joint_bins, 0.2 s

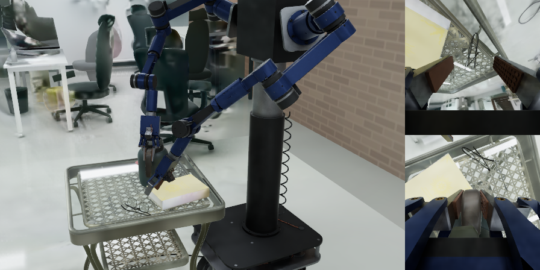R joints -24 80 -50 86 40 -11, 500 -92 171, 18 25 -95, 88 -47 4, 26. L joints 32 89 -35 109 -21 -5, 550 87 107, 41 -31 -86, 75 65 12, 64. Torso joints 226. Base. Camera 1009 1525 887, -40 -85 -34, -90 43 0

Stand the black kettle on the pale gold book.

130 126 123 127 131 130 0 128 128 128 128 128 128 224 128 128 128 128
